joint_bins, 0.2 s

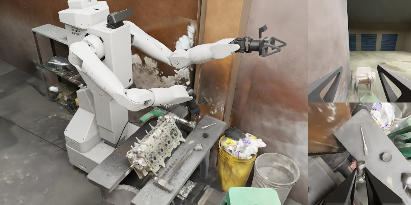R joints -69 -8 99 76 -102 -47 -33, 575 215 92, 26 26 -93, 76 -65 3, 21. L joints 71 4 -12 -49 13 16 -4, 995 178 716, 98 -5 21, -5 -100 0, 89. Camera 1230 -1278 1305, -46 68 -56, 83 56 0

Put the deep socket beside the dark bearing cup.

128 131 128 111 129 129 136 0 128 128 128 128 128 128 128 252
